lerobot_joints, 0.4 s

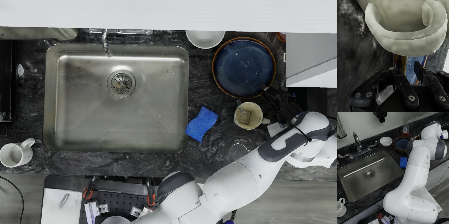R joints -43 58 -18 -67 70 97 -36, 585 -468 191, 60 56 -57, 42 39 82, 33. Camera 415 -148 1509, 4 0 -100, 11 -99 0
{"j1.pos": -43.4, "j2.pos": 57.7, "j3.pos": -17.8, "j4.pos": -67.4, "j5.pos": 70.5, "j6.pos": 97.2, "j7.pos": -36.2, "grip.pos": 38}

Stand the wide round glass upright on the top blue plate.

{"j1.pos": -43.6, "j2.pos": 48.5, "j3.pos": -20.8, "j4.pos": -77.2, "j5.pos": 69.0, "j6.pos": 97.8, "j7.pos": -40.4, "grip.pos": 38}
